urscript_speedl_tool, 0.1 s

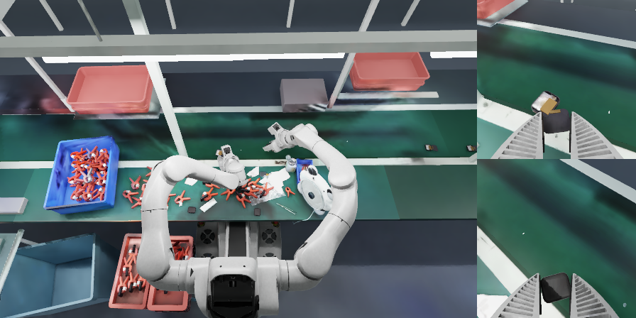R 145 1264 782, -33 87 37, 74 0 67, 41. L -96 1265 721, -24 71 67, 94 0 34, 36. Camera 1367, -1 87 49, 100 1 0

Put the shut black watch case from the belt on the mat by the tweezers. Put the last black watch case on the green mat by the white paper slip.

speedl(in_tool([-0.085, -0.070, -0.043, -0.09, 0.01, 0.12]), a=5) # right
rq_move(175) # right
speedl(in_tool([-0.060, -0.026, -0.063, -0.26, -0.36, 0.34]), a=5) # left
rq_move(183) # left
